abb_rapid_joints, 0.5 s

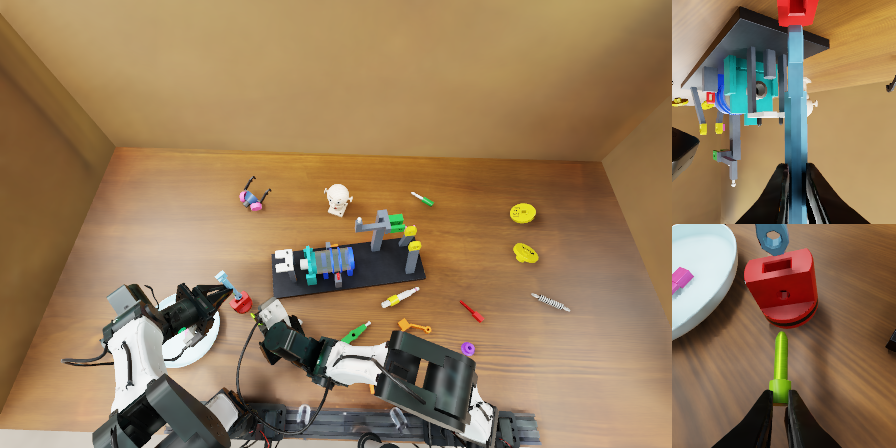R joints 70 119 58 25 11 25, 199 220 35, 43 68 -59, 70 -67 -26, 11. L joints 47 77 41 -49 60 -93, 254 292 144, 65 -58 -48, 68 73 3, 11. Camera 12 40 895, 49 1 -87, 3 -100 0
T_ROB_R: MoveAbsJ [70.3,118.7,57.7,25.0,11.1,25.3], vmax, fine, tool0;
T_ROB_R: g_MoveTo 10.7;
T_ROB_L: MoveAbsJ [46.5,76.7,41.2,-49.0,60.3,-93.3], vmax, fine, tool0;
T_ROB_L: g_MoveTo 11.2;

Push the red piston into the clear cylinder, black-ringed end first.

T_ROB_R: g_MoveTo 0.0;
T_ROB_L: MoveAbsJ [46.2,78.0,41.5,-48.7,58.9,-93.0], vmax, fine, tool0;
T_ROB_L: g_MoveTo 0.0;
